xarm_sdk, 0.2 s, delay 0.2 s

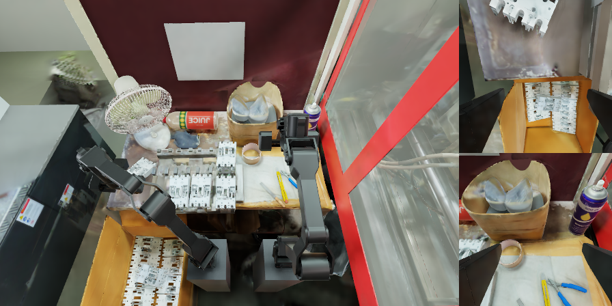R 353 -134 279, 77 1 -64, 1 -100 -1, 86. L 219 453 115, 2 0 -100, -6 -100 0, 86. Camera -155 33 978, 53 2 -85, 1 -100 -2
right.set_servo_cartesian([353.4, -134.3, 278.7, -179.1, -50.3, 0.0])
right.set_gripper_position(850)
left.set_servo_cartesian([218.9, 452.8, 115.4, -179.9, -1.1, -3.6])
left.set_gripper_position(849)

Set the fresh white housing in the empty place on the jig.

right.set_servo_cartesian([353.5, -134.3, 279.0, -179.1, -50.4, -0.1])
left.set_servo_cartesian([311.3, 471.5, 108.1, -179.1, 0.1, -21.8])
left.set_gripper_position(850)
